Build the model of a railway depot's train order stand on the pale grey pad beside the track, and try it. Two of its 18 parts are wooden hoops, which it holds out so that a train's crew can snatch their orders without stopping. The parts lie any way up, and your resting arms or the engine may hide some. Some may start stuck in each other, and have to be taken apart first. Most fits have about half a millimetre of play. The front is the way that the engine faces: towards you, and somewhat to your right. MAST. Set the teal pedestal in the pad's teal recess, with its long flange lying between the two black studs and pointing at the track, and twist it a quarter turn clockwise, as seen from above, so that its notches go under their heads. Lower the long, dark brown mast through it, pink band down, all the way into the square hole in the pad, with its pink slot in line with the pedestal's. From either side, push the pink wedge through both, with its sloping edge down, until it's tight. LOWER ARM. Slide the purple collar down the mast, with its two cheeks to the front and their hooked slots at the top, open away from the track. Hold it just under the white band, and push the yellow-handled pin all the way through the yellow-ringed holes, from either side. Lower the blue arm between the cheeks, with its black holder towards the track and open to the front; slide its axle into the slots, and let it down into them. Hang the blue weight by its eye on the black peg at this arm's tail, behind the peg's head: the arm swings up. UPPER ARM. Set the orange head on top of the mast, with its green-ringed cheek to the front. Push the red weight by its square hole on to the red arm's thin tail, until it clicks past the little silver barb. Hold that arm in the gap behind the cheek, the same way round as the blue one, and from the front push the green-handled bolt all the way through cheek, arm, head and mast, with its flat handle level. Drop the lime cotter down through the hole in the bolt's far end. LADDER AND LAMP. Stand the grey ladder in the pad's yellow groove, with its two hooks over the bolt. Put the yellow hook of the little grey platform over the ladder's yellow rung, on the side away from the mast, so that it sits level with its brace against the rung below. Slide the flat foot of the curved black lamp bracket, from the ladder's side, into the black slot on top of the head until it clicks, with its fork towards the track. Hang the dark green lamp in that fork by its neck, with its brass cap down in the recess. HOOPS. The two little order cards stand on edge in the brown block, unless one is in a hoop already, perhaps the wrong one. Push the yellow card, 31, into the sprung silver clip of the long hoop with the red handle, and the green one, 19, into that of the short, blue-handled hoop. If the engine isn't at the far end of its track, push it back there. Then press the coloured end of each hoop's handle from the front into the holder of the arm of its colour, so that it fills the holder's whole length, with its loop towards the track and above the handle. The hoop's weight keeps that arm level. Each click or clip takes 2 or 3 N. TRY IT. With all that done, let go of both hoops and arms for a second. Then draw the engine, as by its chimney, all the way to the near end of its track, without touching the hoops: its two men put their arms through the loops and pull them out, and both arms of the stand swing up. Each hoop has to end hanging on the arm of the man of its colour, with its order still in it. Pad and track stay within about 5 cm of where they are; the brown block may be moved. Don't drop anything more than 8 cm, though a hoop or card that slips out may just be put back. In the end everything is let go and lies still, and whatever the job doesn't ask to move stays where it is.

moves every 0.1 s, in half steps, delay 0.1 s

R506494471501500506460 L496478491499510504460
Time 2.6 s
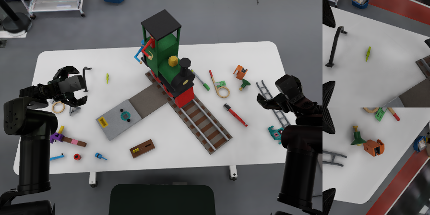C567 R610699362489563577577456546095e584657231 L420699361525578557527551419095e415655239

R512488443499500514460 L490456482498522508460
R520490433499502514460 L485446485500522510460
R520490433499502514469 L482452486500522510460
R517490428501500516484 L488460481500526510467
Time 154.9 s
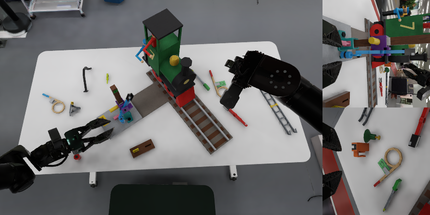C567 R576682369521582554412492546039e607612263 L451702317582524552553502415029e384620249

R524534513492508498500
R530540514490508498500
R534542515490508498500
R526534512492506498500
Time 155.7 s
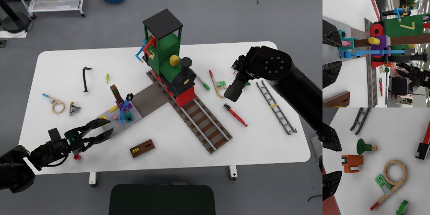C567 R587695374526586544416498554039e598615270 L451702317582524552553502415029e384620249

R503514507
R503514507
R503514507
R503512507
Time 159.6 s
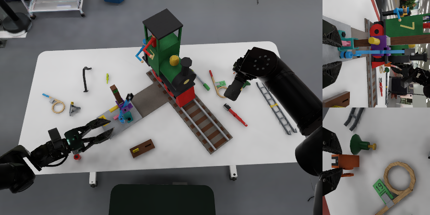C567 R590705379528586543416501554027e588616275 L451702317582524552553502415032e384620249

R501448504 L500500500500500500526
R498446502506496501490 L500500500500500500511
R489438492504492499490
R487424491506492501490
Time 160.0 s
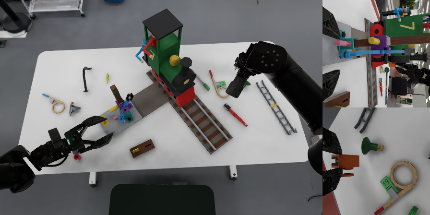C567 R589695379527585544414501552028e594613273 L451702317582524552553502415061e384620249

R494450499506494501490
R495450497506494501490
R490440490504492499490
R486422491506490499490
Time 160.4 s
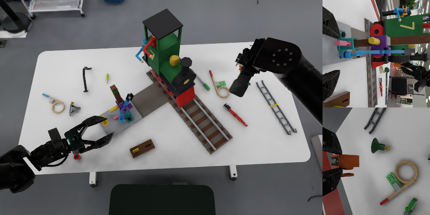C567 R587684377525584548412499547028e600610270 L451702317582524552553502415062e384620249

R491444496506494501490
R493444496506494501490
R490436490506492499490
R483420492508490500490
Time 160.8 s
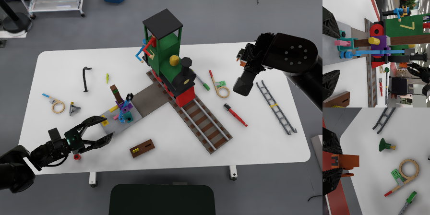C567 R584673375522582552409498542028e605607267 L451702317582524552553502415062e384620249

R491444494504494499490
R487448493506492499490
R480440488508488500490
R475426485510486500490
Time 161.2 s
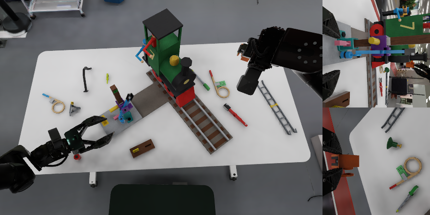C567 R580661373519580557407497536028e609603264 L451702317582524552553502415062e384620249

R486446489506490499490e513496486
R479454485508486500490e516500481
R468454477513480499490
R462450474515478499490
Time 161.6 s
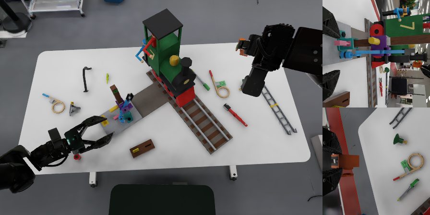C567 R575651370513576563404495526028e612602261 L451702317582524552553502415062e384620249

R461456472517476497490
R452462466517472497490
R467478473511480498490
R467482473513480497490
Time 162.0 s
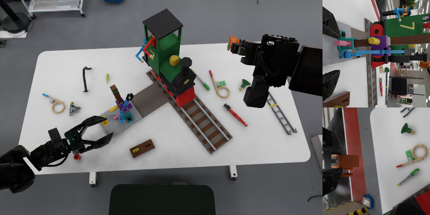C567 R565643365502569572400494508028e618600254 L451702317582524552553502415062e384620249

R454484468519472498490
R465490472513480499490
R478498477509486498490 L502470498
R470494479513482499490 L504440499502504502500
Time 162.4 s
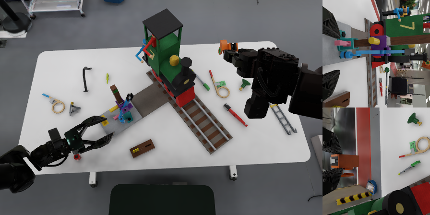C567 R557640359491562578400496492028e621599249 L451701317582525552553502415062e384618249

R463498472513478499490 L501422504
R463500470513478497490 L501420506504504501500
R463502470513478497490 L504422503504504501500
R463504470513478499490 L504422503504504503500
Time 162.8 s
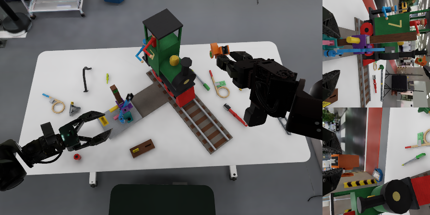C567 R549639355480554581403499477028e623599244 L452688317583525549550504414062e377607245

R463504470513478499490 L506422501504504503500
R463504470511478496490 L505418503504504501500
R463504470511478496490 L505420503504504501500
R463502472513478499490 L505420503505506503500
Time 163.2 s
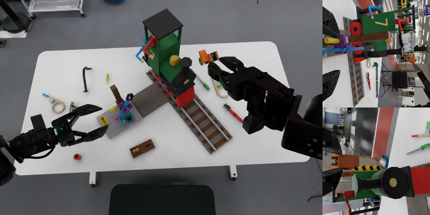C567 R541639349467547582408503461028e625599240 L454674317584526547547506412062e372599236

R461504470513478499490 L509420504507508504500
R463506470513480497490 L511418506507508504500
R458504467513478497490 L520422504509514506500
R452504464515474497490 L526422503513520509500
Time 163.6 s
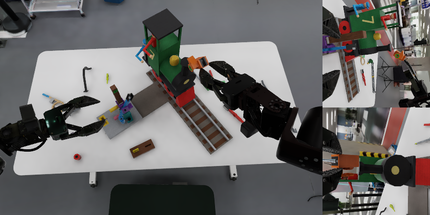C567 R532639343454539580415509447028e626599237 L456659317586528542541510409062e369596226

R463504472511478498490 L522438504513518509500
R462510468511476498490 L524456505513520509500
R450506463517472497490 L533470501514526513500
R442514455519468498490 L538480502515530515500
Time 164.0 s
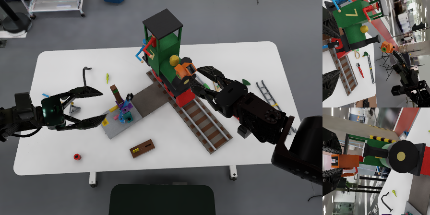C567 R523639337441532574427517434028e627601236 L461649317590531531526519405062e369594227

R440516455517466497490 L538488502516530513500
R464516474509482498490 L520498502510518510500e510496533
R466518477511482498490e493528503 L520504500508518510500e510500531
R452518468517472497490e491536506 L527508499510522512500
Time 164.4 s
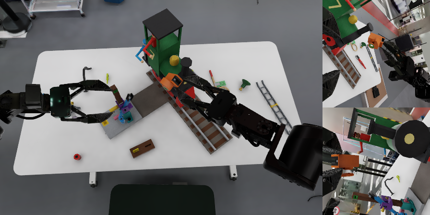C567 R512641330428526564441526424028e626604236 L467646317591536518507529405062e372590237

R464520476508482500490 L524502501509518508500
R468528479508484500490 L520504500509516508500
R459536473515476499490 L523510499510520510500
R463542472511480498490 L525506497510520510500
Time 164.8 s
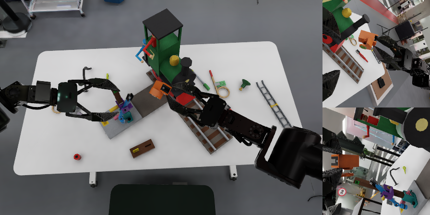C567 R504644324419520554454534418028e624610238 L472647317591541508493535407062e374589244

R466544477509482498490 L522512501508518510500
R464544476511480498490 L520518500508518510500
R468546479509484498490 L520518500509516508500
R473538482506488499490 L516516499505512505500
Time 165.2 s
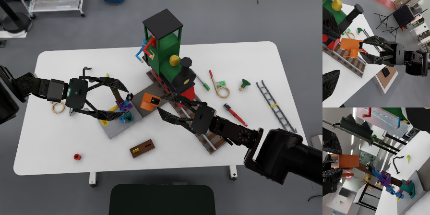C567 R497653319412518544466542416028e620616241 L476649317588547500478540411062e379587251

R486520491504492501490 L508510500501506504500
R496510497 L513510499502504502500
L516514499
L519514498502504502500
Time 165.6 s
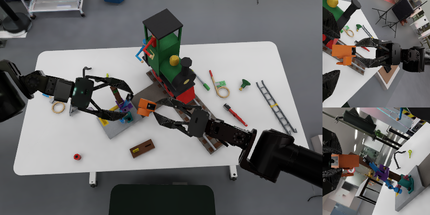C567 R494656317410517540470543415028e618619242 L479651317587549497473542413062e381587255

L515512497
L514510501
L512512500
L511512498502502502500
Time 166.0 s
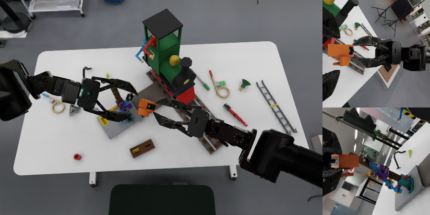C567 R494656317410517540470543415028e618619242 L482653317587549495472542414062e383587257

L511512498
L508508500
L502506500
hold
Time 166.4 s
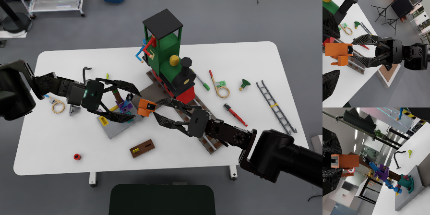C567 R494656317410517540470544415028e618619242 L484655316586550495470542414062e384587259

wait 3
L510506500
L516510499
L519512496
L515510495
